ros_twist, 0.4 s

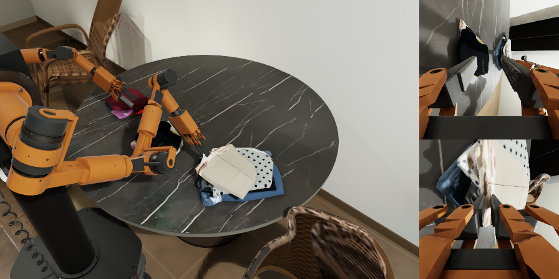R 539 -264 127, 23 -52 -82, 5 -84 55, 9. L 491 152 171, 31 -81 -49, 11 -49 87, 44. Camera -84 -955 1053, 50 54 -68, 73 -68 0

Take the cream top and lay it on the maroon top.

right_twist: {linear: {x: 0.006, y: -0.028, z: 0.052}, angular: {x: -0.15, y: 0.00, z: 0.00}}
right_gripper: {position: 0.000}
left_twist: {linear: {x: 0.000, y: 0.000, z: 0.000}, angular: {x: 0.00, y: 0.00, z: 0.00}}
left_gripper: {position: 0.046}
